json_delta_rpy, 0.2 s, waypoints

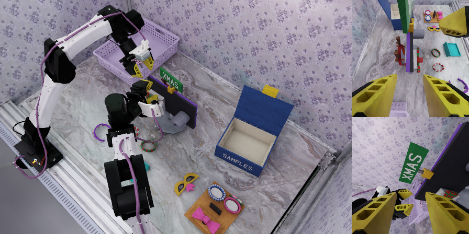R 369 33 244, 99 13 -9, -3 -35 -93, 53. L 440 145 203, 1 -70 -71, -100 -3 1, 46. Camera -68 -481 1057, 42 38 -82, 67 -74 -1

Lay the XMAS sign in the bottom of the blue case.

{"right": {"position": {"x": 8.9, "y": 6.1, "z": 6.6}, "rotation": {"roll": 19.6, "pitch": -2.2, "yaw": -8.1}, "grip": 0.58}, "left": {"position": {"x": 0.0, "y": -0.2, "z": 2.0}, "rotation": {"roll": -0.1, "pitch": -0.1, "yaw": 0.2}, "grip": 0.49}}
